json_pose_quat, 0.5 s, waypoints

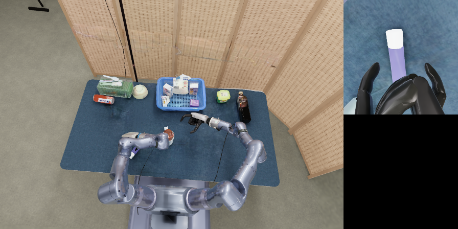R 428 -73 189, -61 78 -12, 78 62 1, 89, tips -37 79 130, -49 152 135, -46 76 90, -56 72 72, -63 75 51. L 323 273 74, -14 -9 -99, 55 82 -15, 73, tips 28 83 126, 46 142 137, 39 78 82, 46 79 64, 56 80 46. Camera -110 17 1359, 47 1 -88, 4 -100 2
{"right": {"position": [0.428, -0.073, 0.189], "rotation": [0.596, -0.322, -0.675, -0.293], "gripper": 0.089, "thumb": [-0.037, 0.079, 0.130], "index": [-0.049, 0.152, 0.135], "middle": [-0.046, 0.076, 0.090], "ring": [-0.056, 0.072, 0.072], "little": [-0.063, 0.075, 0.051]}, "left": {"position": [0.323, 0.273, 0.074], "rotation": [0.053, -0.292, -0.953, 0.062], "gripper": 0.073, "thumb": [0.028, 0.083, 0.126], "index": [0.046, 0.142, 0.137], "middle": [0.039, 0.078, 0.082], "ring": [0.046, 0.079, 0.064], "little": [0.056, 0.080, 0.046]}}

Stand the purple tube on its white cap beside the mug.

{"right": {"rotation": [0.595, -0.321, -0.675, -0.295], "gripper": 0.096, "thumb": [-0.037, 0.079, 0.129], "index": [-0.049, 0.151, 0.135]}, "left": {"position": [0.318, 0.265, 0.069], "rotation": [0.076, -0.263, -0.960, 0.060], "gripper": 0.072}}
